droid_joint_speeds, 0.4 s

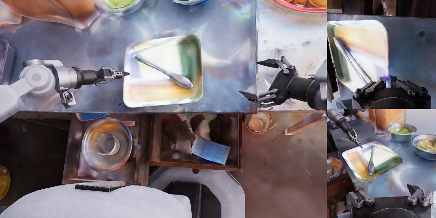R joints 16 -7 -70 113 59 -5 -42, 389 -247 397, 41 71 -57, 87 -50 0, 90. L joints -3 -20 64 -103 48 -25 9, 460 160 269, 32 -60 -73, -6 76 -65, 10. Camera 152 -203 1059, 22 26 -94, 6 -97 -25

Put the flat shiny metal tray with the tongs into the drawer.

[0.00, 0.00, 0.00, 0.00, 0.00, 0.00, 0.00, 0.00, 0.11, 0.40, 0.07, -0.32, 0.14, 0.14, -0.14, 1.00]
